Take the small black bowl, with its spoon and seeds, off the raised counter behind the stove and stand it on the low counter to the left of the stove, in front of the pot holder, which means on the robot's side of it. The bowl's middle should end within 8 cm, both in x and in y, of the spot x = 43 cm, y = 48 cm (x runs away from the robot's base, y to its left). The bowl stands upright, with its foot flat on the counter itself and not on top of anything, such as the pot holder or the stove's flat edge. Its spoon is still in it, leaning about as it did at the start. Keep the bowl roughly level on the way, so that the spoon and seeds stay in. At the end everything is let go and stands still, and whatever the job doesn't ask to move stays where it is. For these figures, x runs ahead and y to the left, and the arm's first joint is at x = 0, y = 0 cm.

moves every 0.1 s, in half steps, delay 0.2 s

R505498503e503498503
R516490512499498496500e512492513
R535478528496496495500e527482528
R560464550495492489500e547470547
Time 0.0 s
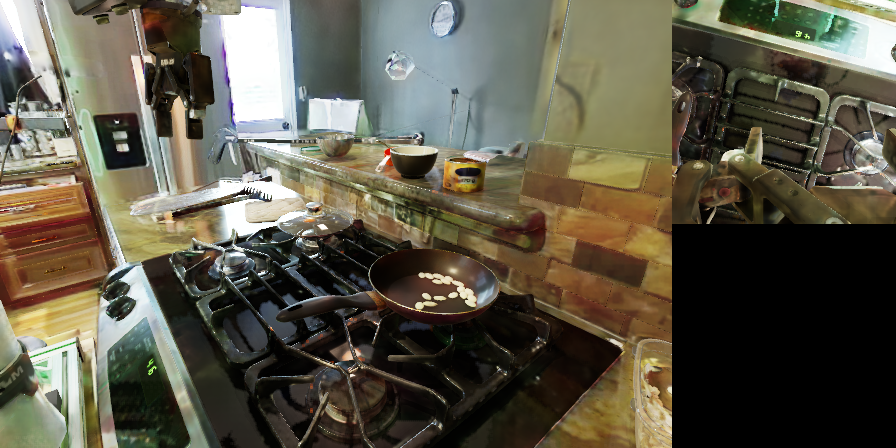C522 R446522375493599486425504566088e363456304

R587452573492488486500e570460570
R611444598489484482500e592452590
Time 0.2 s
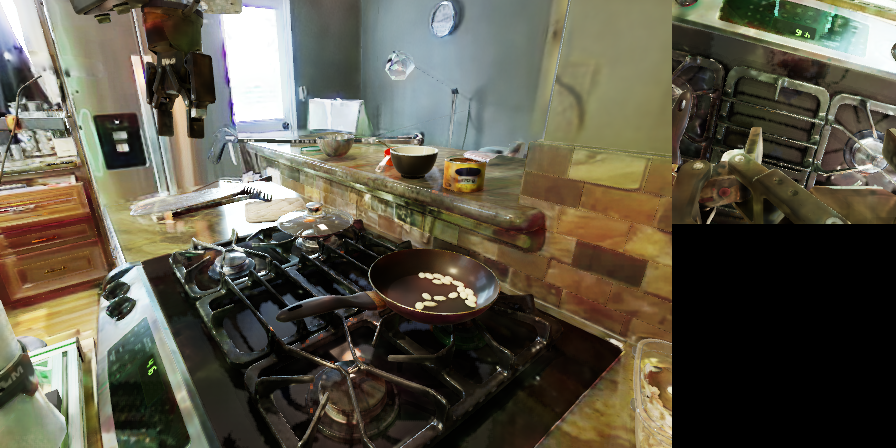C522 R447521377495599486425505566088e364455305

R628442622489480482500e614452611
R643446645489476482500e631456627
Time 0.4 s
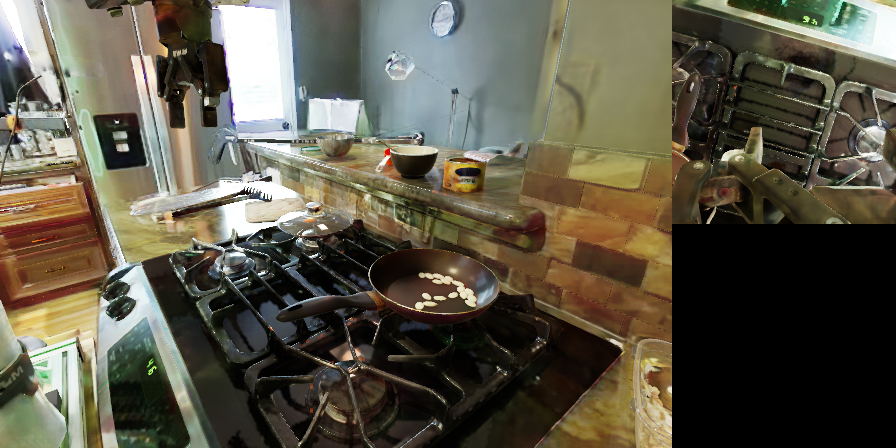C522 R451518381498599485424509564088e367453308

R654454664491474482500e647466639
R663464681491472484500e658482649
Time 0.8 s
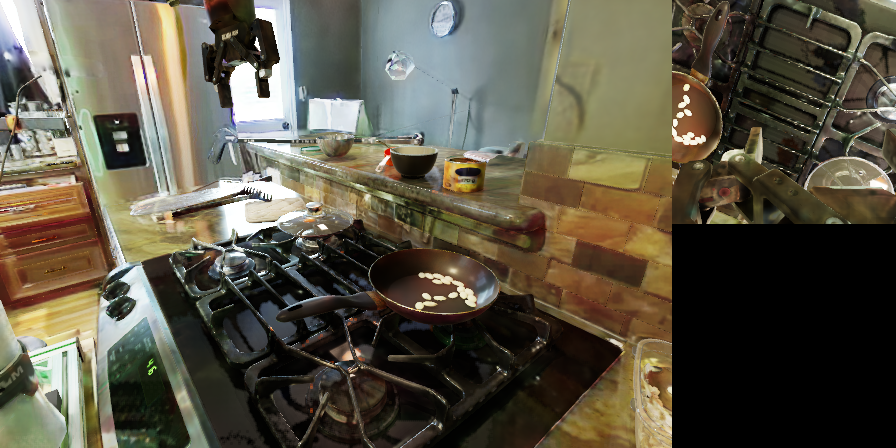C522 R468511399511598482419519555088e382448322

R668504704503474489500e674542655
R665520703506476490500e673562651
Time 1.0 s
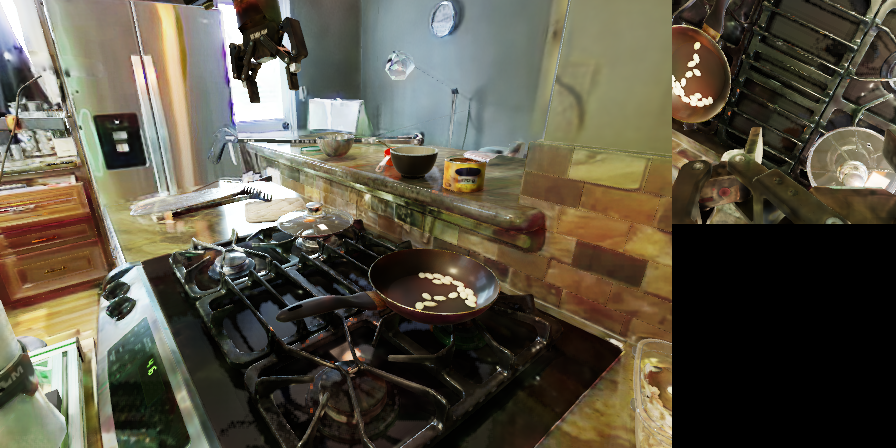C522 R479510412516597481416523549088e392447332

R657532697508478492500e667582644
R654544685510480493500e660598634
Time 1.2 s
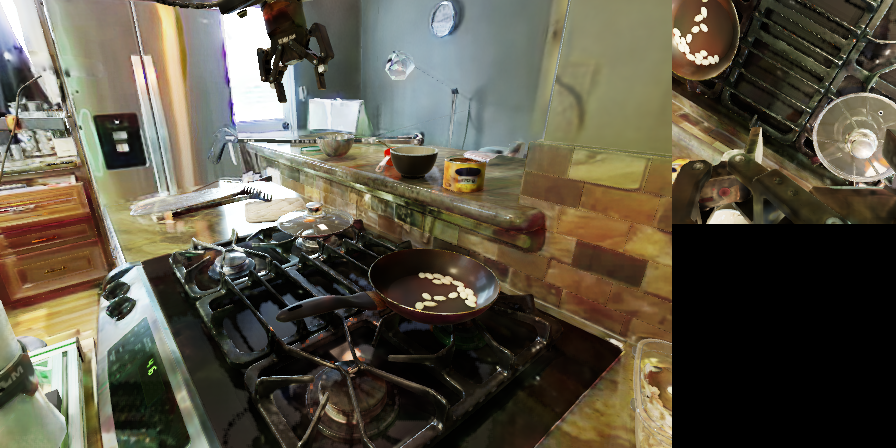C522 R492512429521596484413526542088e406450344

R649552668513482496500e650612620
R643558647516486498500e636620607
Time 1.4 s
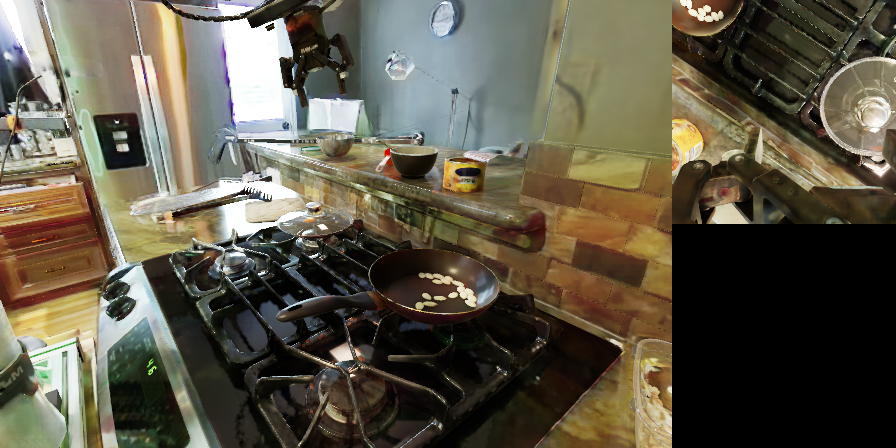C522 R499515439524596485412528539088e414454351

R635560626518490499500e622624593
R625560604518494499500e605622578
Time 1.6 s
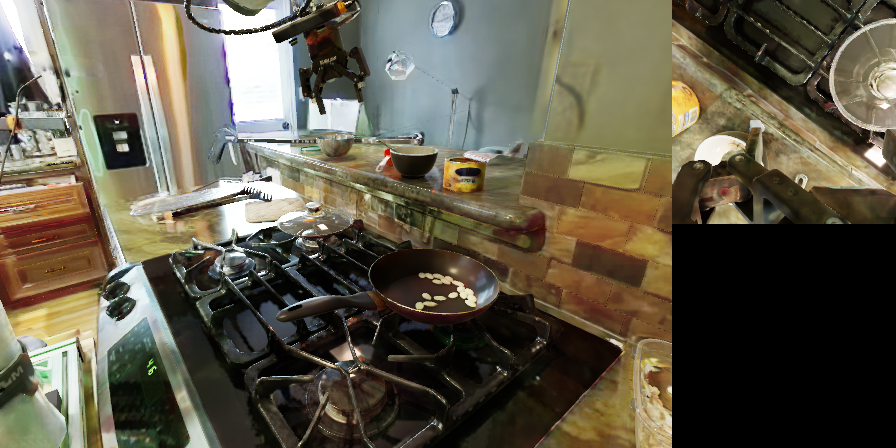C522 R508520451525596488411528536088e423460359

R613554585518496499500e587616565
R596546567516498500500e571604553
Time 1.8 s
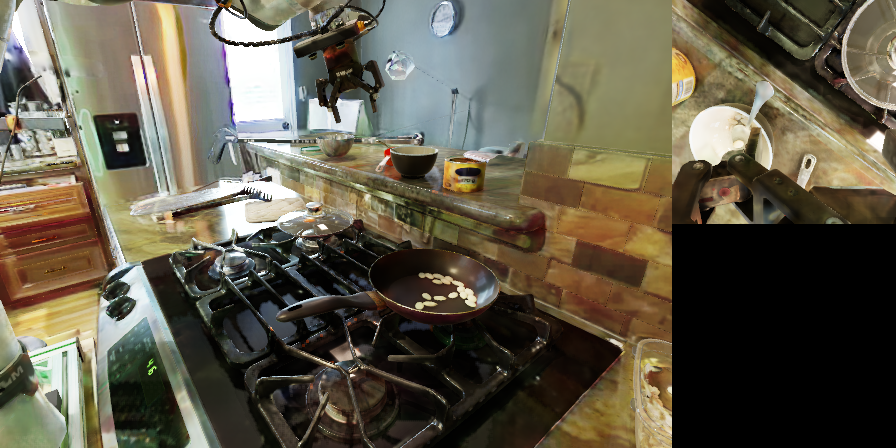C522 R516525459526596492410527535088e431468365

R579534551514498498500e553586541
R558518538510498499500e538566531
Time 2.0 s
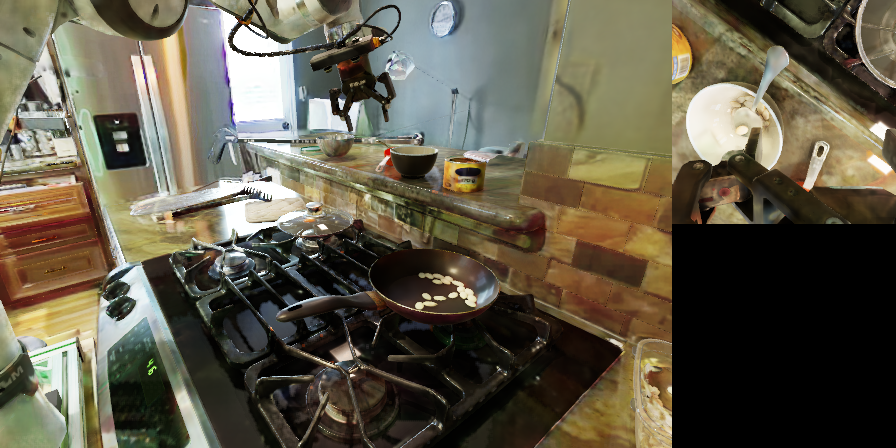C522 R525532465525597496410525536088e438476370

R539502527508498498500e522544521
R526490518506498498500
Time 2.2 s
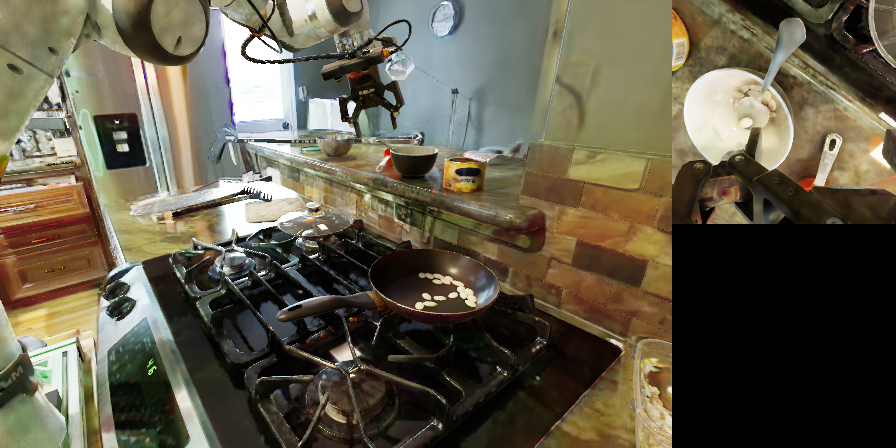C522 R528535467525597497410524536088e440480372

R516486512
R510484507
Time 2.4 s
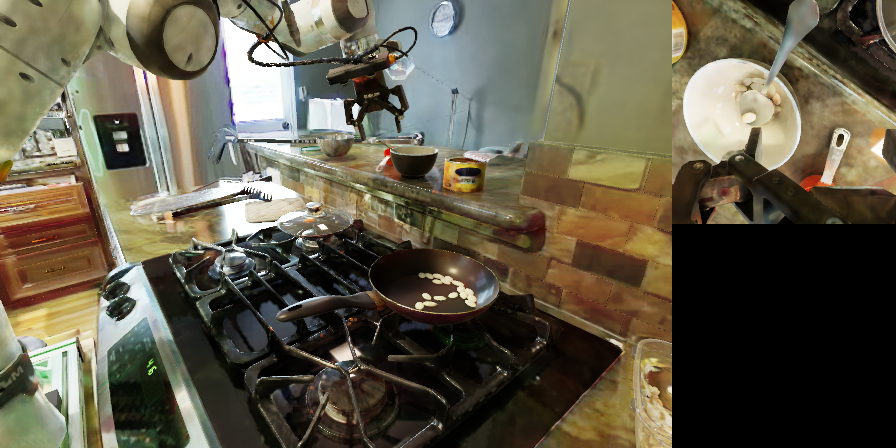C522 R531536468525597499410524537088e442483373

R510488506
R509490504
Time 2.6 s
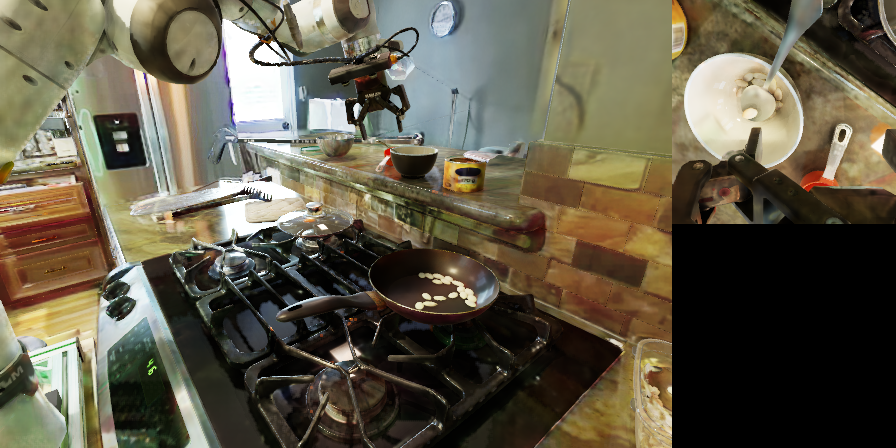C522 R531536469525597500410523537088e442484374

R507494502
R504498499
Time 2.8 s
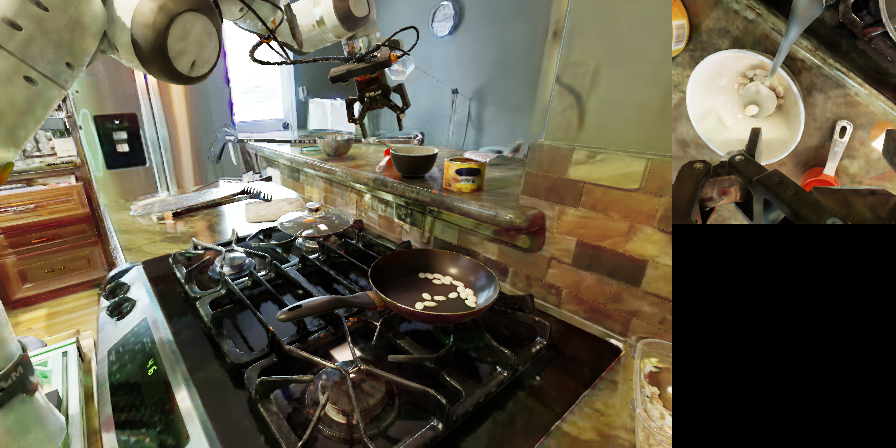C522 R532535470526597501410524537088e442484374

hold
hold
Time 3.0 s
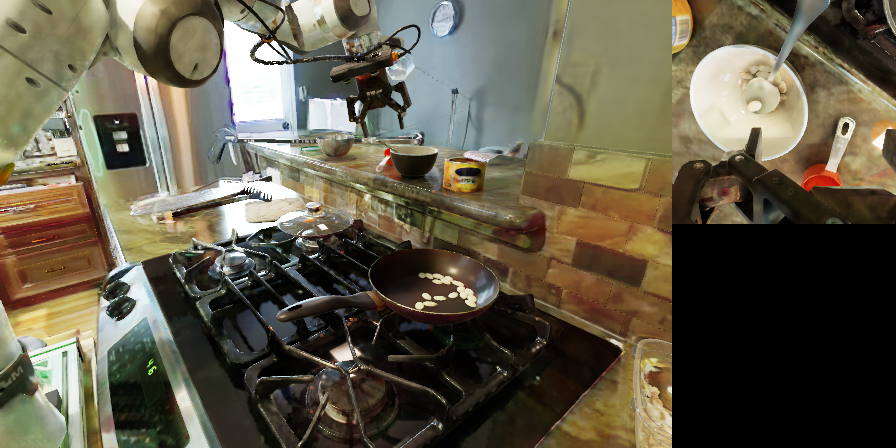C522 R532535470526597501410524537088e443485374

hold
hold
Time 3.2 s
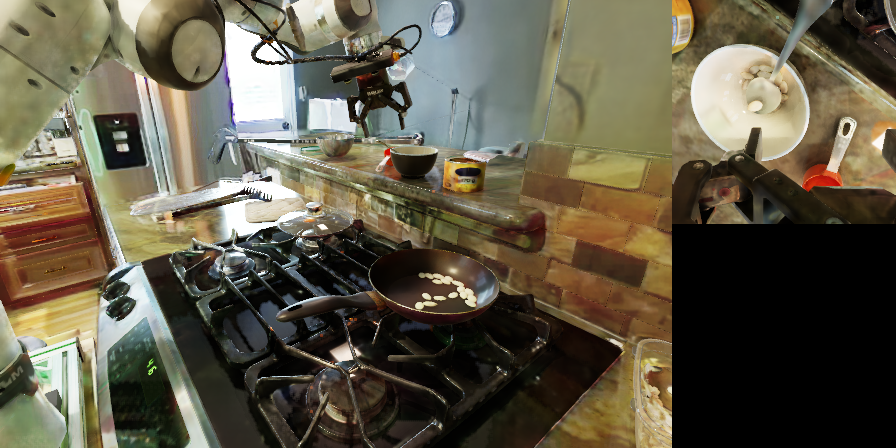C522 R532535470526597501410524536088e443485374

hold
R509520495499500498460
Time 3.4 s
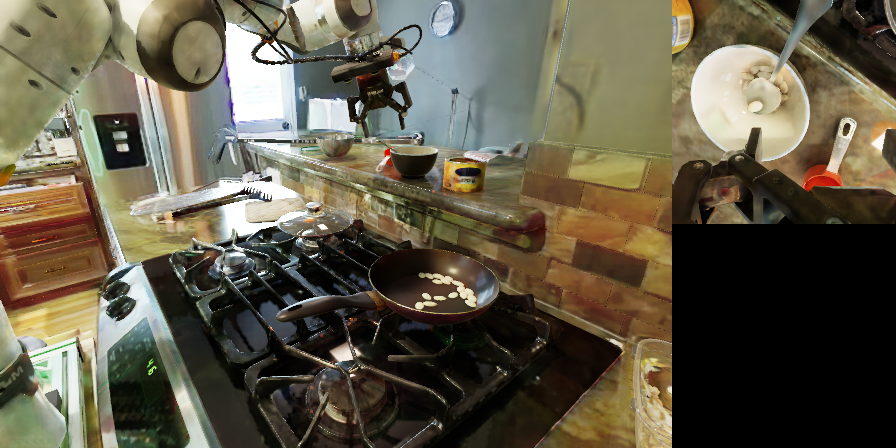C522 R532535470526597500410524536088e443485374

R518536491499500498460
R526548489500500500460
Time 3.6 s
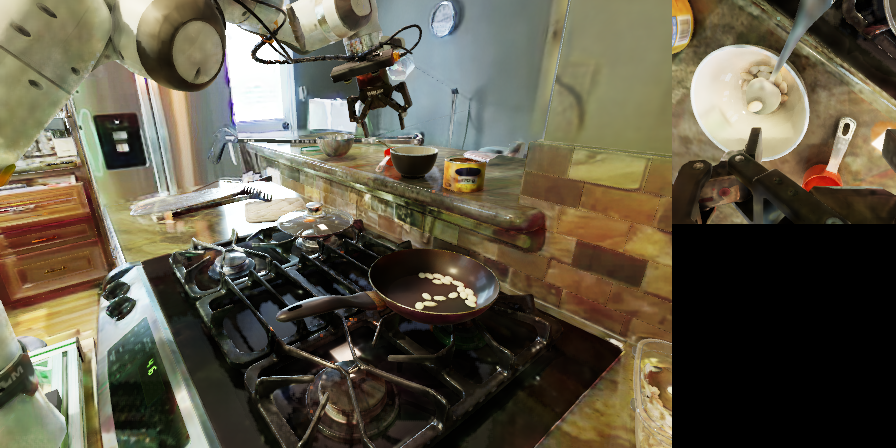C522 R532535470526597500410524536086e443486375

R526554490502500499461
R526550495503498497470
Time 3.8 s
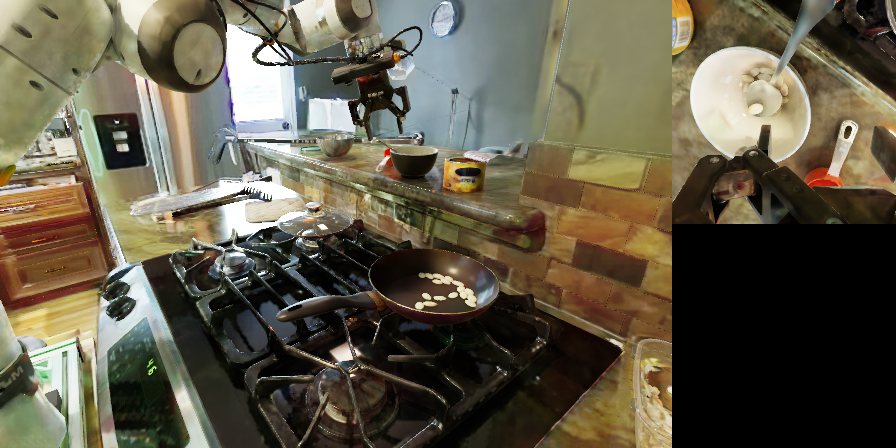C522 R533536469525597499410524536070e443486375

R520542498503498497479
R515532500503498495489
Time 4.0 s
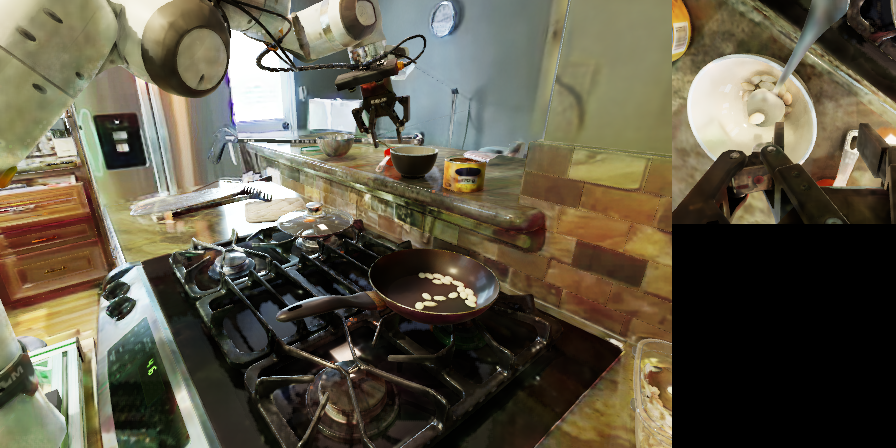C522 R535541468525597499410523536048e445488374

R511526501
R511522501
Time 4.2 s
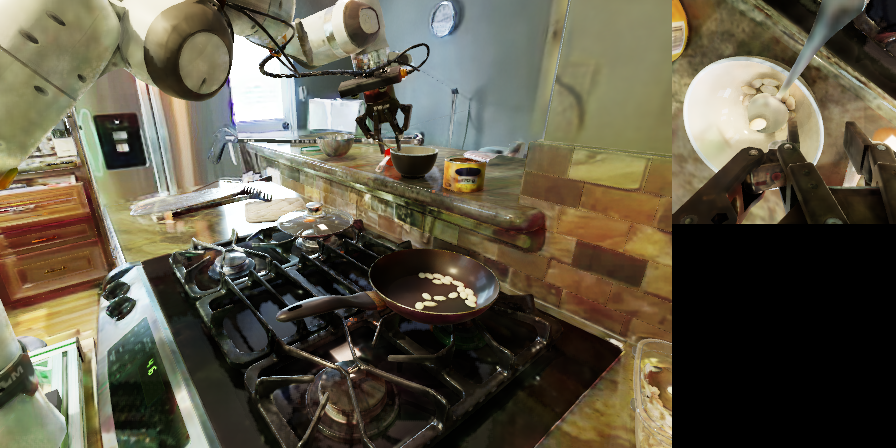C522 R536543468524597499410523536037e445488374

R510522499
R512524499
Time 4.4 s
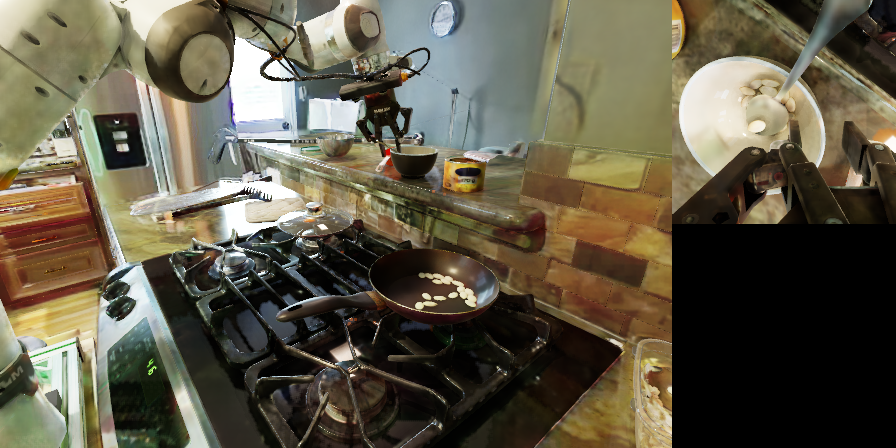C522 R536545468525597499410523536036e445488374

R512522499
R510516499
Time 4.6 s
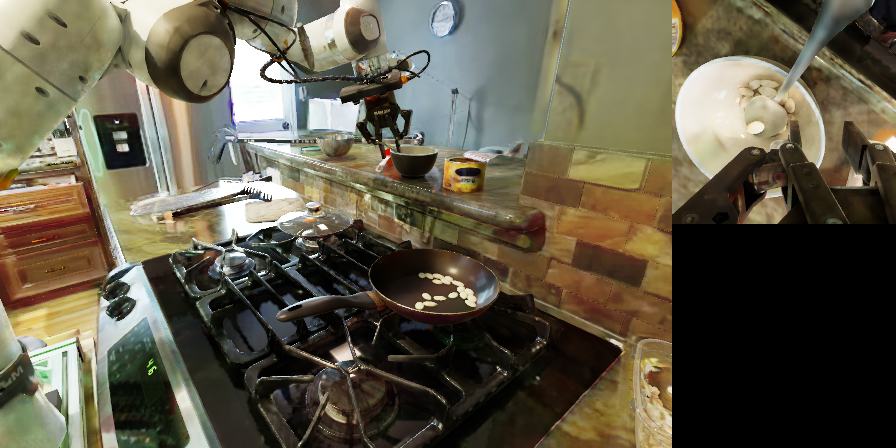C522 R536546468525597499410523535036e446489374

R510512499
R508506500
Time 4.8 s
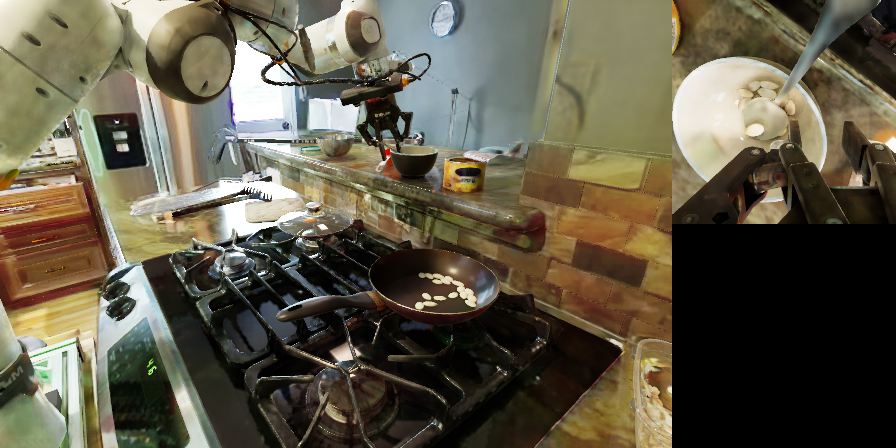C522 R536547468525597499409523535036e446489374

R508506498
R508506498
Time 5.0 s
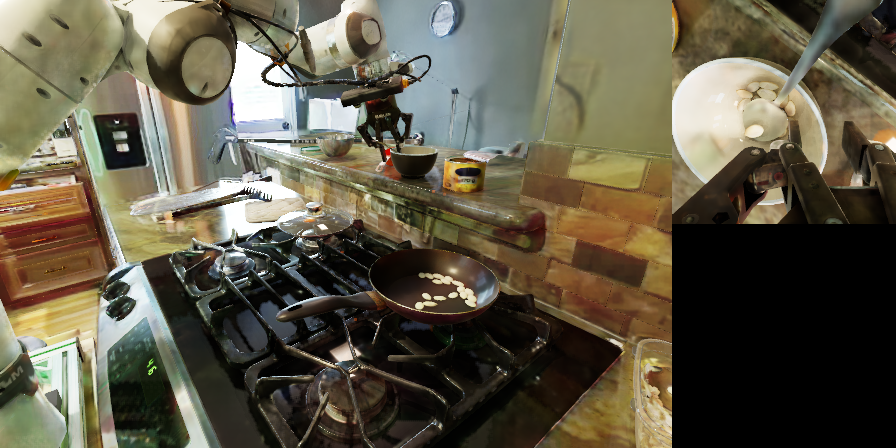C522 R537548468525597499409523535036e446489374

R505506496
R502502493
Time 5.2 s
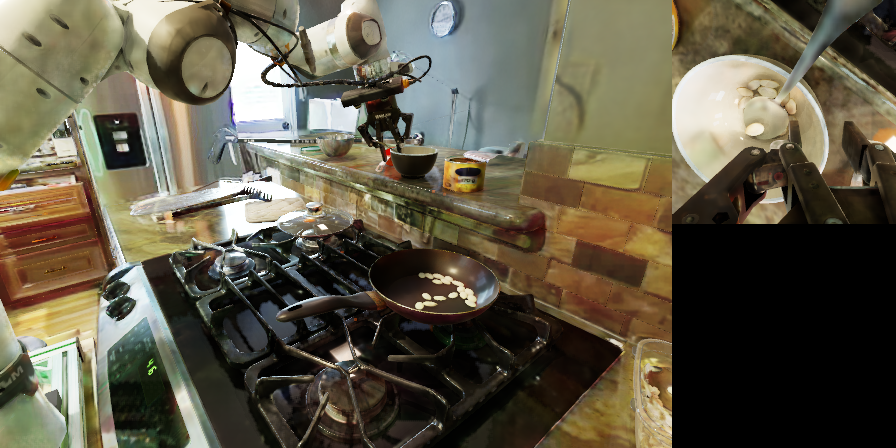C522 R537548469525597500409524535036e446489374

R498498492
R494494493
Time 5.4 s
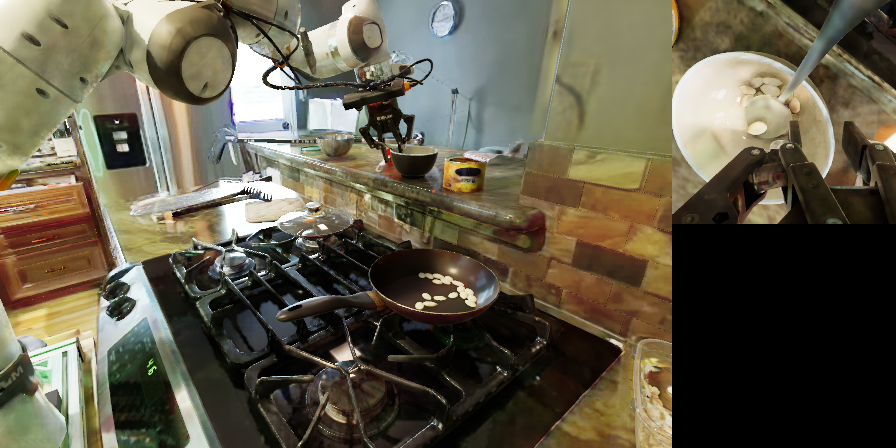C522 R538549469526597501410524535036e446489374

R493494496
R493496498
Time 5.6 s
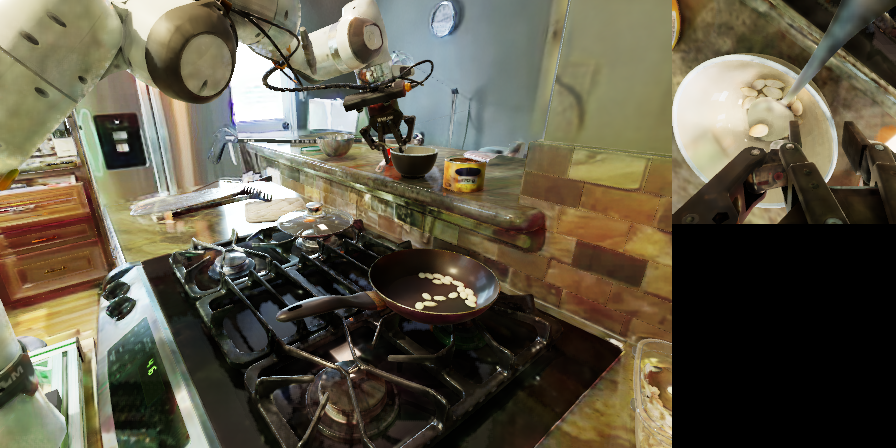C522 R538549468527596501410525535036e446489373

hold
hold
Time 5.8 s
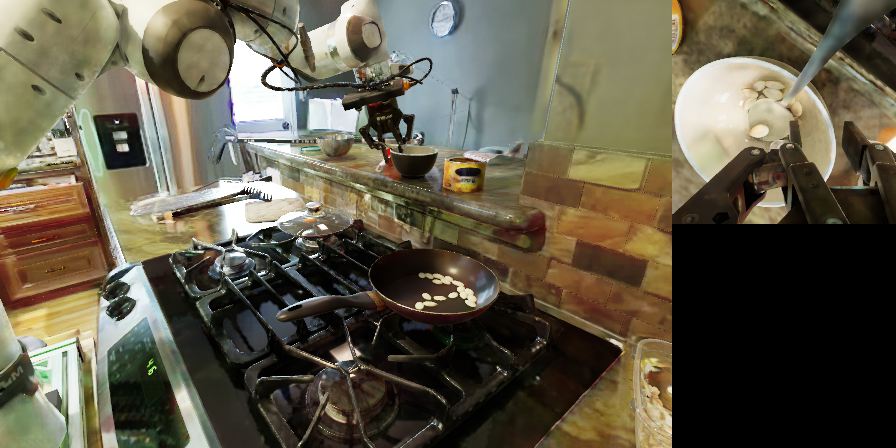C522 R538548468527596500410525535036e446487373

hold
R501502504
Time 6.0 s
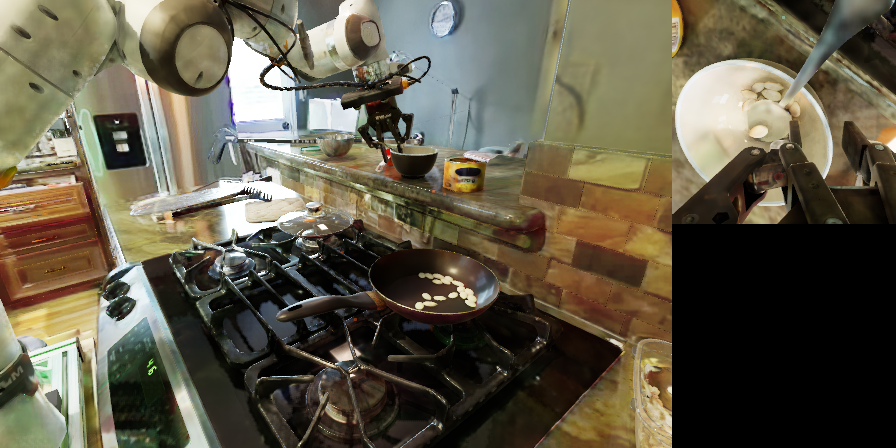C522 R537548468527596500410525536036e446487373

R501502504
R501500504
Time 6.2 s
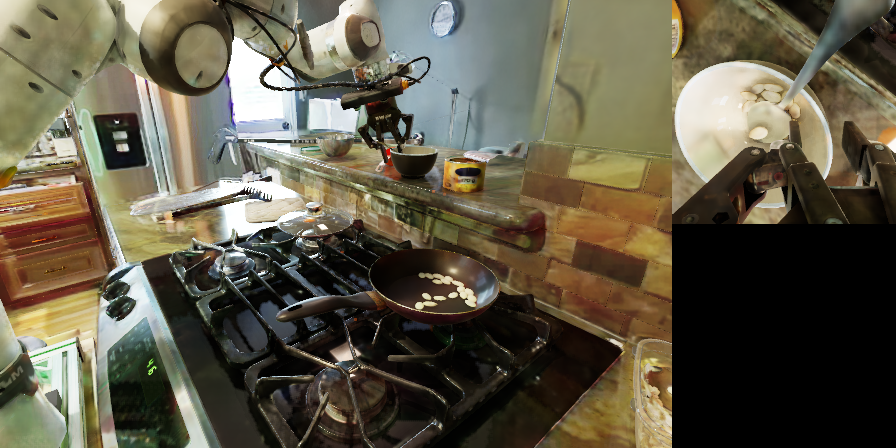C522 R537548468527596500410525536036e446487373

R501500504
R501500504
R501500504
R501500504
R501500504
R501500504
R501500504
hold
R503502503501500502463
R503502503501500502463
R502504501501500502466
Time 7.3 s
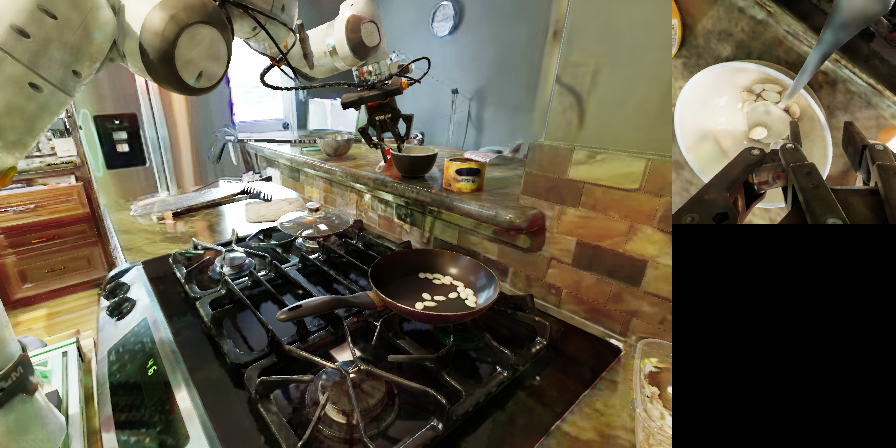C522 R537548468527596500410525536035e446487373

R501506502498500501475
R498504501498500501485
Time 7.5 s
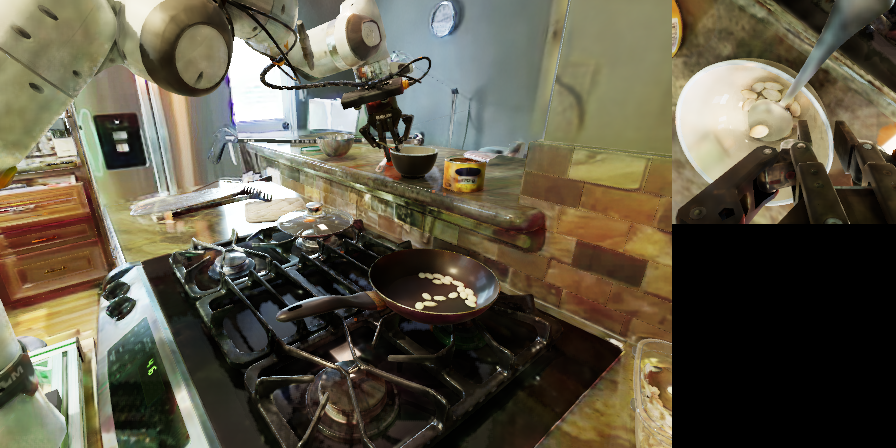C522 R538548468527596501410524537019e446487373

R498502501498498501493
R496486499498498501494
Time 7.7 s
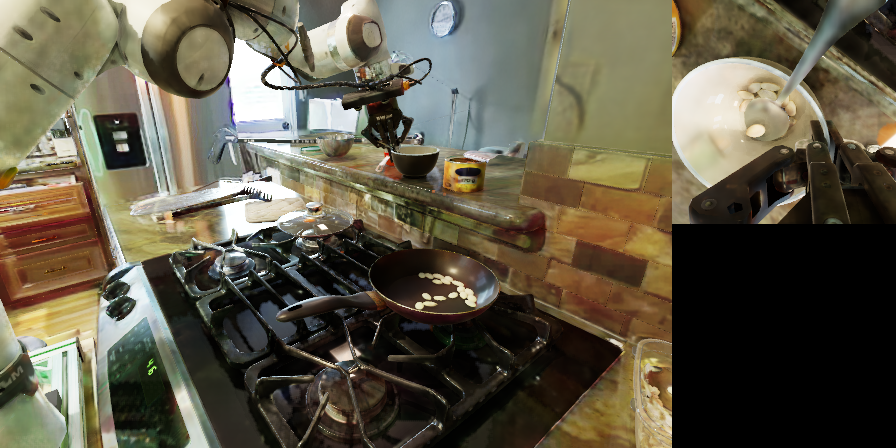C522 R538548468526596501410524537006e446487373

R493470498498498501494
R482448495
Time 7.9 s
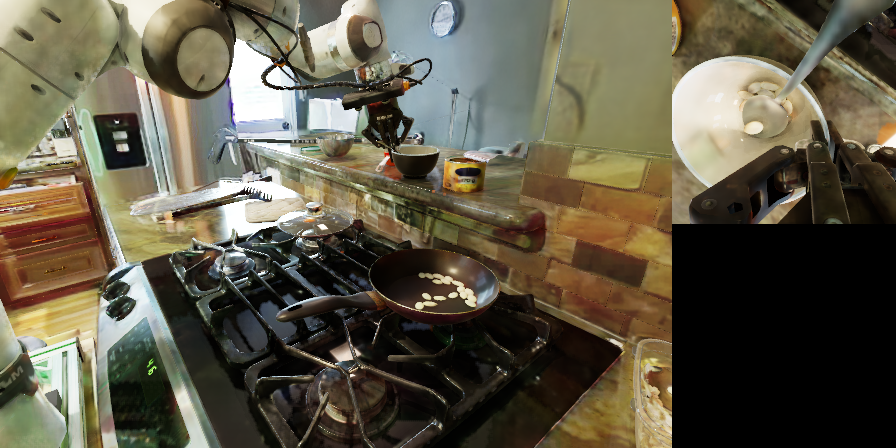C522 R538548468526596501410524537006e446488373

R470428490498494501494
R443414481498488501494
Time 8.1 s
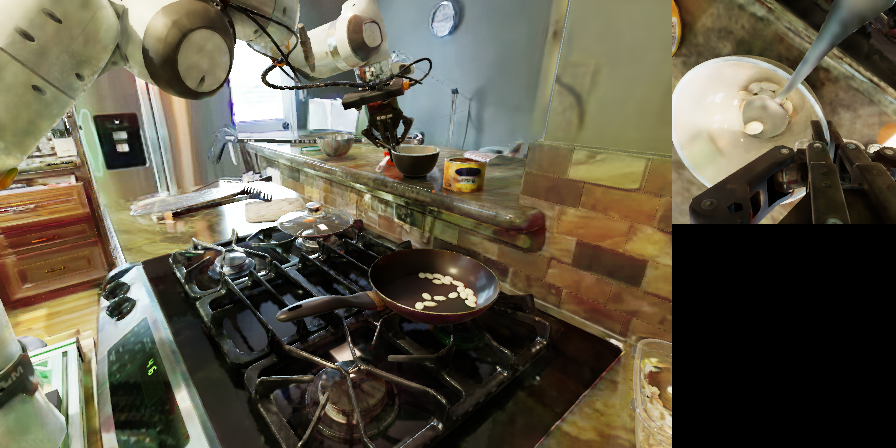C522 R538548468526596501410524537006e446488373

R416408468498482501494
R398414454496478501494
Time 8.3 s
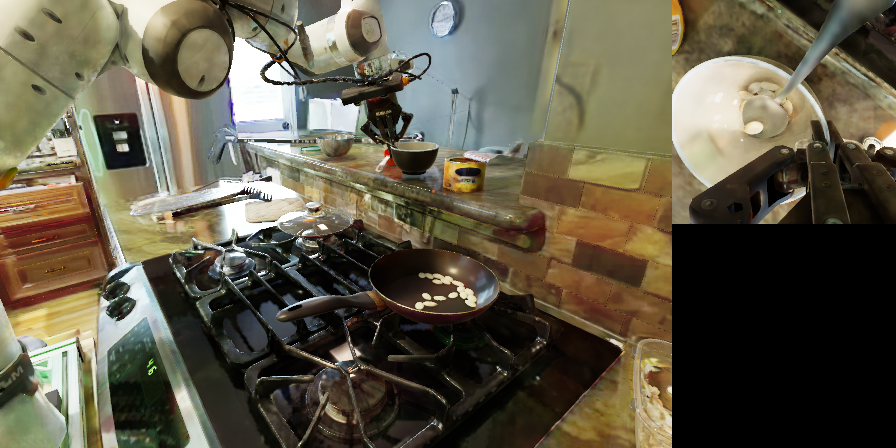C522 R537545469526597502410524537006e445487373

R394428442494478500494
R405446437495482497494
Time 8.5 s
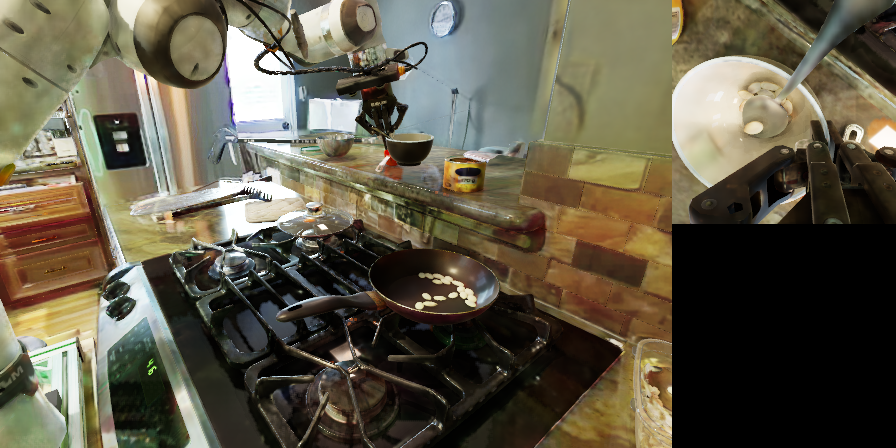C522 R533539470525597504408522534006e443483371

R430468445495486495494
R442478450496488495494
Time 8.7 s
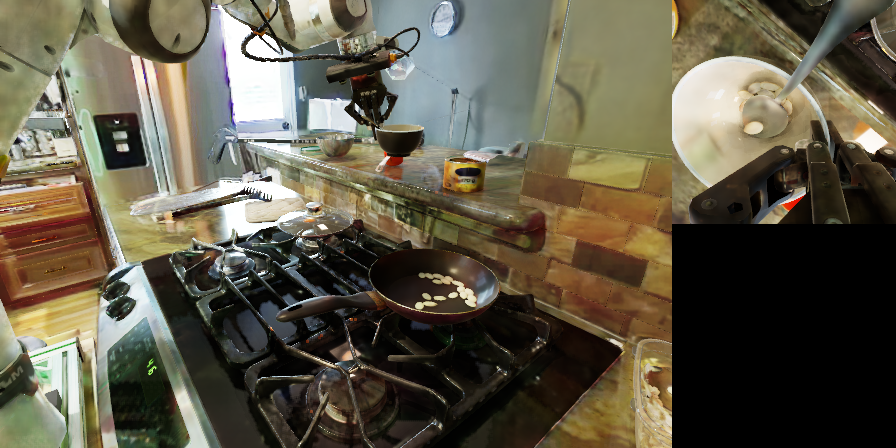C522 R526534468523597505407521529006e440476367

R450484456496488495494
R454482461498490494494
